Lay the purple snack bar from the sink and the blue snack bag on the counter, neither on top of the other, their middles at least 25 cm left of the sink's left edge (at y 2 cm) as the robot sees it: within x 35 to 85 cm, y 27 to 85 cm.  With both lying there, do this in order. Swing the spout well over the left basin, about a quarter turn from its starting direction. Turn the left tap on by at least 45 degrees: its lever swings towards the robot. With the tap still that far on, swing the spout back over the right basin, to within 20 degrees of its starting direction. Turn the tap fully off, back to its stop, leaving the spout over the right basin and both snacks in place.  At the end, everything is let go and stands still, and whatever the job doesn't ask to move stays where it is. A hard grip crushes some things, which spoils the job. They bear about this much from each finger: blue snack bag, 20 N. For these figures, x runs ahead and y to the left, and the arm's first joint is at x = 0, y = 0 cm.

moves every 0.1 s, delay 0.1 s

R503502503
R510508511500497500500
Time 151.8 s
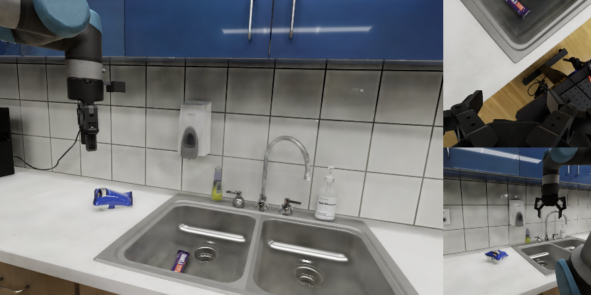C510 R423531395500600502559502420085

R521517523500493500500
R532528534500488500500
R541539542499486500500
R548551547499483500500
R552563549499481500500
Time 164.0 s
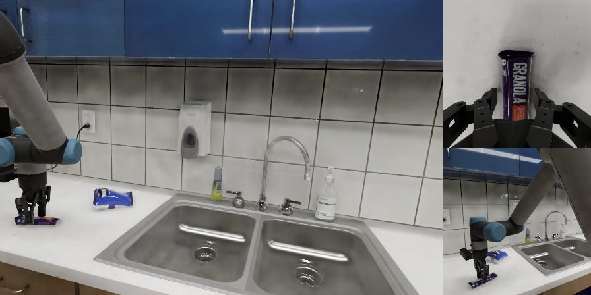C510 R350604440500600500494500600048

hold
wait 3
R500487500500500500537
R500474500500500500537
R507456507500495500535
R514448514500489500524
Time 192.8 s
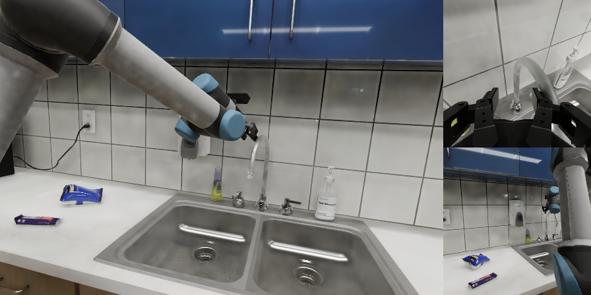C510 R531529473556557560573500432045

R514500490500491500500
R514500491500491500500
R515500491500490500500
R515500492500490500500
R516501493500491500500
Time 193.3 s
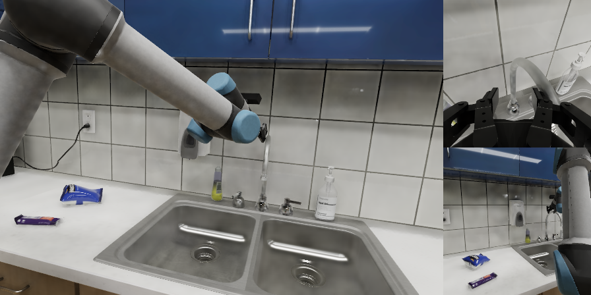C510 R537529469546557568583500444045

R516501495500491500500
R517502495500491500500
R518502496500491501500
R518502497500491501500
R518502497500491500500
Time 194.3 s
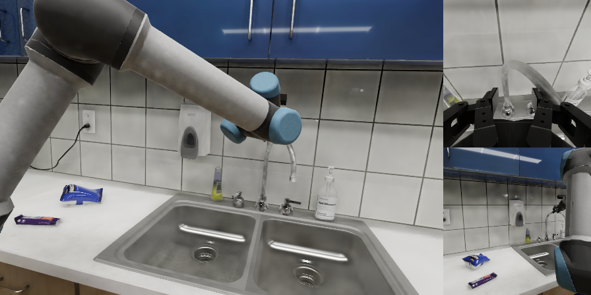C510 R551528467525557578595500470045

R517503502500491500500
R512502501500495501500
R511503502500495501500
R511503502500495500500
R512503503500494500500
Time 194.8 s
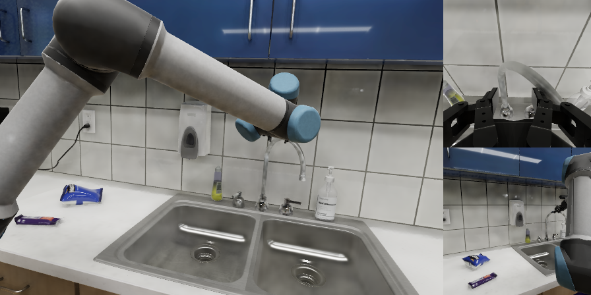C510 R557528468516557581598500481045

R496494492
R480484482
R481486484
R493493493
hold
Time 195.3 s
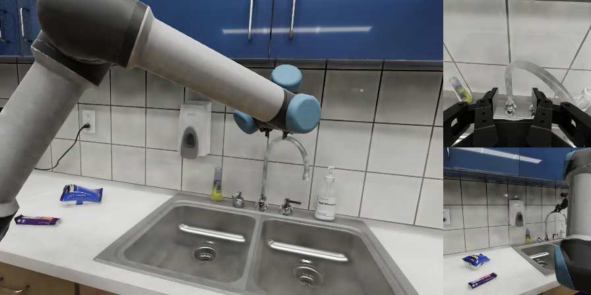C510 R552524464514557581599500483045

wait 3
R500506503499501501500
R498523509495505506500
R494545518491509511500
R489567525486514516500
R483582528483518518500
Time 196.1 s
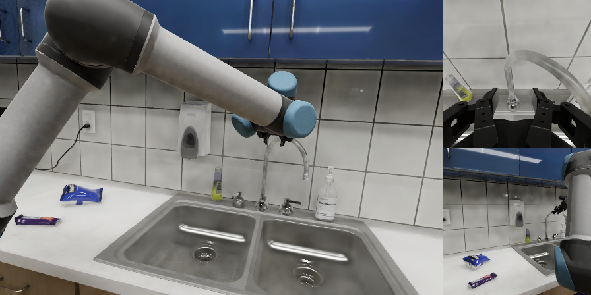C510 R551537469514566574596509473045

R477591528480521518500
R471594525479522516500
R468591521479522513500
R468582516480521509500
R471569512483519506500
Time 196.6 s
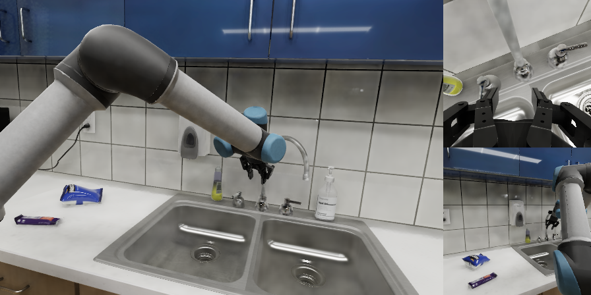C510 R538577479516589543578515439045

R476553508486514503500
R484534504491509502500
R492516502496504500500
R497505501
R499502501
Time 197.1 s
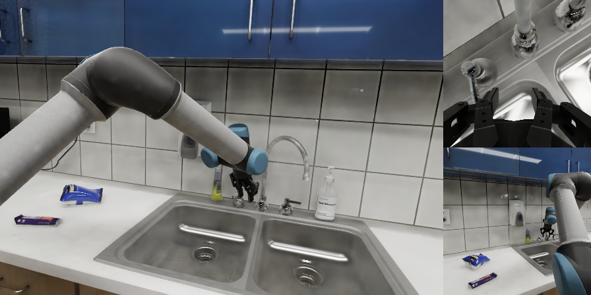C510 R531591481519594529568508427045

R499502500
R499502501
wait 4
R496504502
R491507505
R489508506
R487506506500502501500
R486503505501505502500
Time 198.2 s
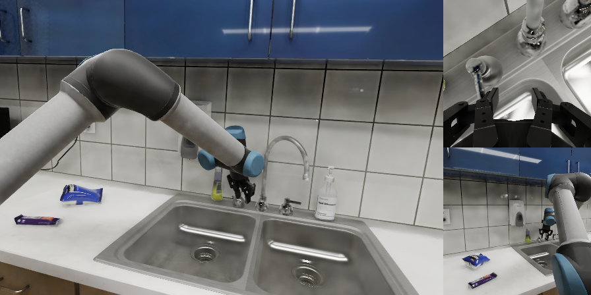C510 R528593483519594529568508427045

R484502505502509503500
R484501505502511503500
R485500507503513504500
R485498508503514504500
R487498509504515504500
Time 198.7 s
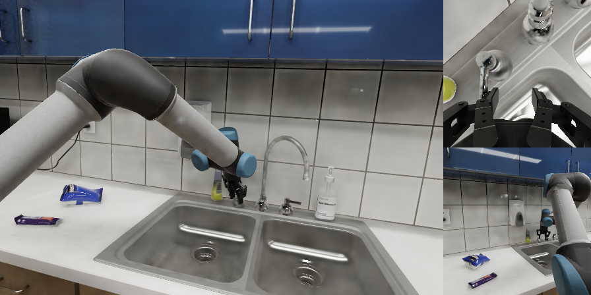C510 R521595486519594528553514416045

R487498510503515504500
R489498512503515505500
R489499513503515505500
R493499510503511503500
R496499508502506501500
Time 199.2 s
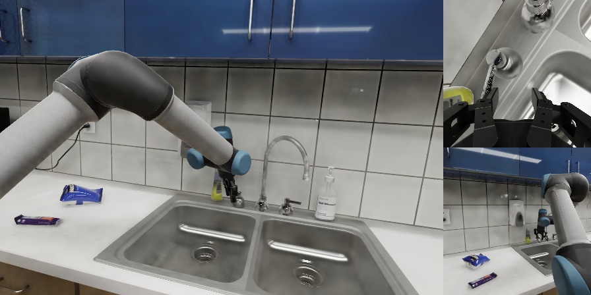C510 R516595491519594528531521407045

R499499507
R500500508
R500500507
R501500505
R501499504
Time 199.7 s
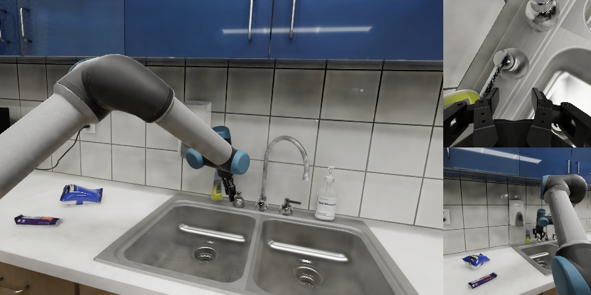C510 R516595493519594528530522407045

R499494496
R497490489
R494478476
R493469469
R489459459500500500525
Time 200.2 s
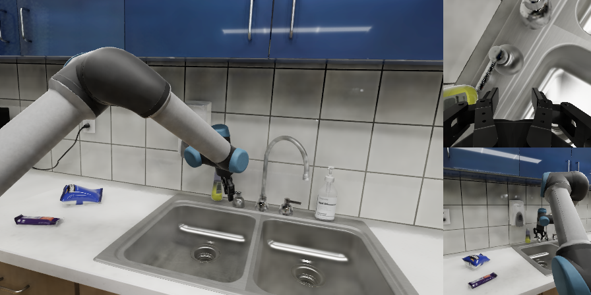C510 R514590486519594528530522407045

R487456456500500500525
R486458458500500500539
R488463464501500500527
R493478480501500500516
R497489491
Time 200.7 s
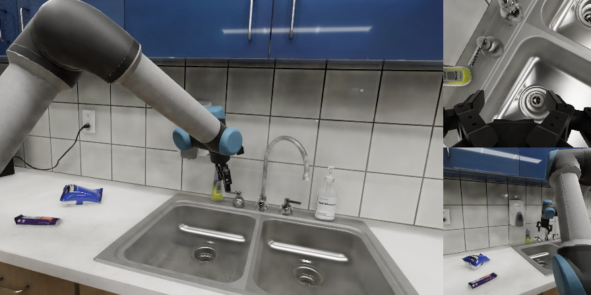C510 R509574470519594528530522407085

R500497499
R500497499
R501497499
R501497499
R500498500
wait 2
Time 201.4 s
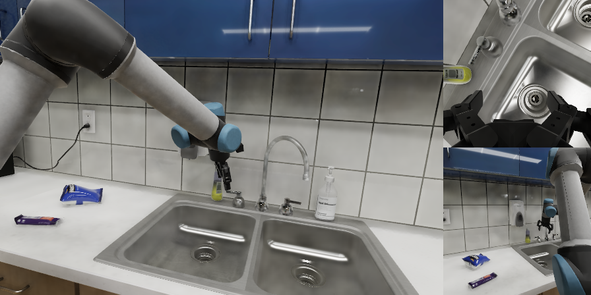C510 R509574470519594528530522407085

hold
hold
hold
hold
hold
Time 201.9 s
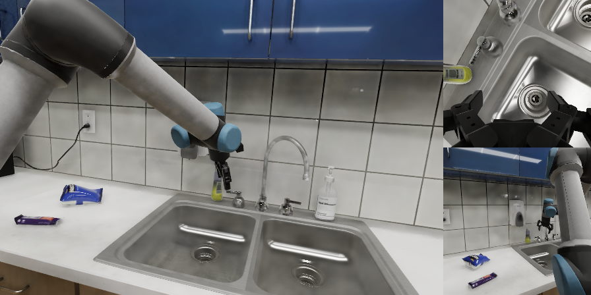C510 R509574470519594528530522407085

hold
hold
hold
hold
hold
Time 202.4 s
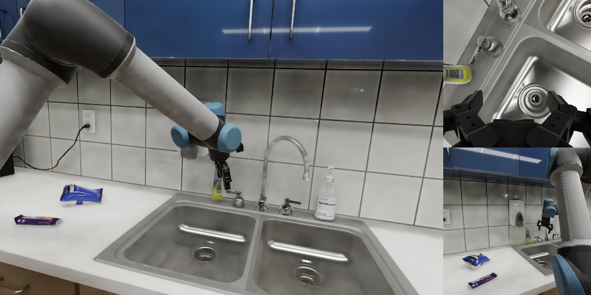C510 R509574470519594528530522407085

done
